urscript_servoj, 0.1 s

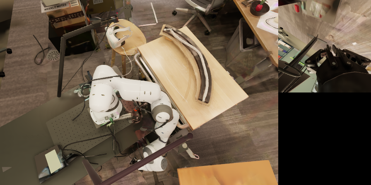R joints -33 93 -35 -103 45 144 71, -66 -389 313, -56 31 -77, 15 -88 -46, 20. Camera -3 -391 1685, 19 34 -92, 87 -49 0
servoj([-0.5718, 1.6181, -0.6181, -1.7997, 0.7866, 2.5169, 1.2390])
rq_move(196)

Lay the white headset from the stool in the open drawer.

servoj([-0.4141, 1.4963, -0.7301, -2.0075, 0.5970, 2.4169, 1.1861])
rq_move(194)
